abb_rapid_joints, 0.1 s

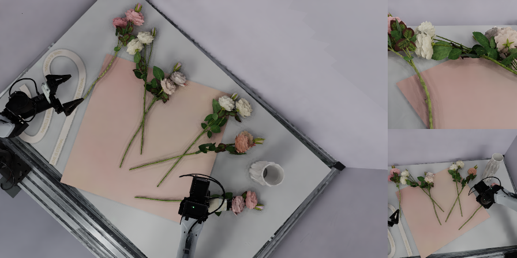R joints 26 119 82 -49 10 77, 366 -247 32, 14 -12 -98, 78 63 3, 40. L joints 3 95 15 66 24 -4, 366 355 110, 91 -34 -24, -32 -94 12, 95. Camera 460 -122 1350, 6 5 -100, 66 -75 0
T_ROB_R: MoveAbsJ [26.1,119.1,82.4,-49.0,9.8,77.4], vmax, fine, tool0;
T_ROB_R: g_MoveTo 40.4;
T_ROB_L: MoveAbsJ [3.1,94.6,14.8,65.6,23.6,-3.9], vmax, fine, tool0;
T_ROB_L: g_MoveTo 95.0;

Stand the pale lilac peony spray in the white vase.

T_ROB_R: MoveAbsJ [25.8,119.5,82.1,-50.1,10.1,77.6], vmax, fine, tool0;
T_ROB_R: g_MoveTo 39.8;
